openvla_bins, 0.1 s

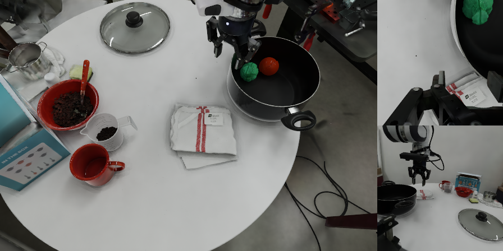R 101 -171 666, 1 43 90, 79 55 -27, 59. Camera 661, 0 -45 -89

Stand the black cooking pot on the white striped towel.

130 124 130 128 126 123 169
